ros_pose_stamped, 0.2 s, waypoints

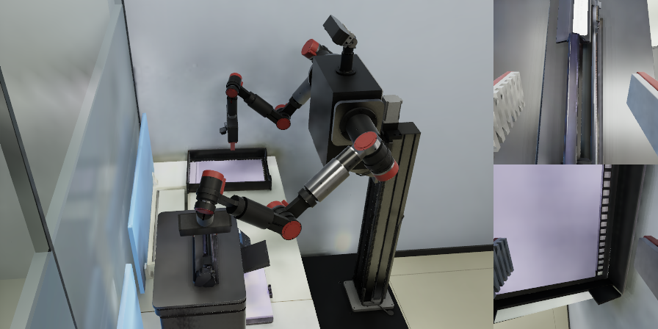R 356 -407 174, -1 -26 -96, -3 -96 26, 69. L 497 406 373, 2 -60 -80, -100 -2 0, 57. Camera 491 1562 1398, -8 -82 -56, -99 10 0
right_pose: {position: {x: 0.3562, y: -0.4068, z: 0.1739}, orientation: {x: 0.991, y: -0.016, z: -0.001, w: 0.132}}
right_gripper: {position: 0.0693}
left_pose: {position: {x: 0.4969, y: 0.4064, z: 0.3731}, orientation: {x: 0.678, y: -0.663, z: 0.229, w: 0.222}}
left_gripper: {position: 0.0567}

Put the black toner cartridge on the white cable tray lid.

right_pose: {position: {x: 0.3546, y: -0.4073, z: 0.1713}, orientation: {x: 0.991, y: -0.015, z: -0.003, w: 0.130}}
right_gripper: {position: 0.0697}
left_pose: {position: {x: 0.4990, y: 0.3983, z: 0.3621}, orientation: {x: 0.675, y: -0.666, z: 0.227, w: 0.223}}
left_gripper: {position: 0.0427}
